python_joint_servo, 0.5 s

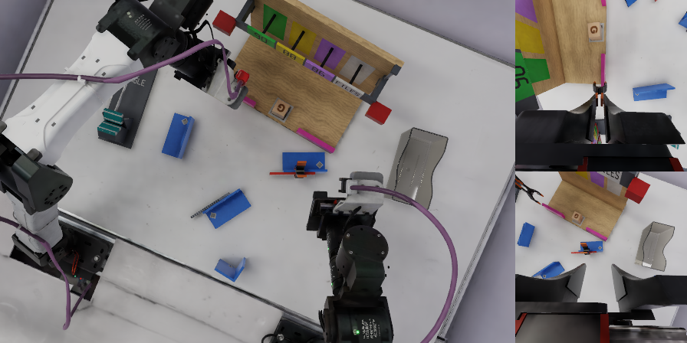R joints 22 69 51 -21 1 1, 323 -177 179, 73 28 -62, 36 -93 0, 54. L joints -16 128 119 -67 30 80, 452 118 123, 6 -54 -84, -98 13 -15, 15. Camera 288 -41 865, 3 1 -100, 39 -92 0
right.servo_j([0.385, 1.201, 0.895, -0.360, 0.018, 0.013])
right.gripper.move(0.054)
left.servo_j([-0.280, 2.236, 2.079, -1.168, 0.527, 1.397])
left.gripper.move(0.015)

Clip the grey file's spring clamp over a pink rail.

left.servo_j([-0.278, 2.240, 2.080, -1.177, 0.537, 1.396])
left.gripper.move(0.000)
